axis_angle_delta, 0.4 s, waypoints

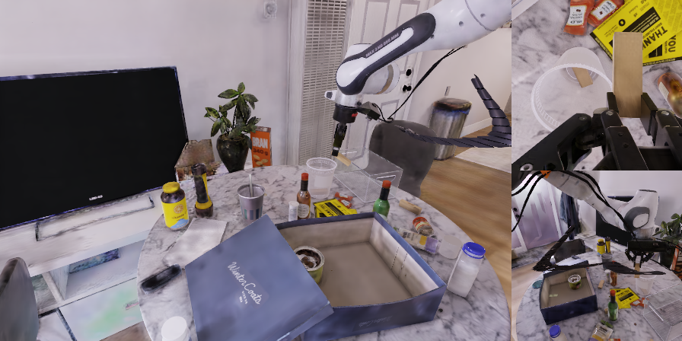R 702 -203 218, 9 7 -99, -45 89 2, 25. Camera 265 607 583, 65 -62 -44, -70 -72 -2

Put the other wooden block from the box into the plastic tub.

position: 3.3 -2.4 -0.1; rotation: 0.33 -0.87 0.37 3.8; gripper: 0.0
